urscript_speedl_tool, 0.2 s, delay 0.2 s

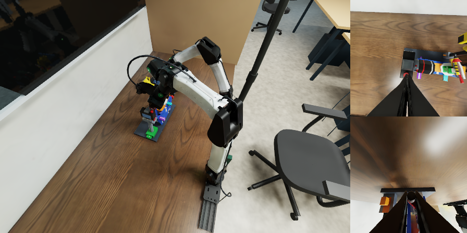R -40 747 769, -18 87 -47, 93 -1 -37, 15. L -109 527 476, -48 87 12, 26 1 97, 0. Camera 782, 0 79 62, 100 0 0

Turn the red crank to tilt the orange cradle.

speedl(in_tool([0.000, -0.005, -0.002, 0.02, 0.00, -0.01]), a=5) # right
rq_move(175) # right
speedl(in_tool([-0.014, -0.009, 0.006, -0.06, 0.01, 0.10]), a=5) # left
rq_move(255) # left
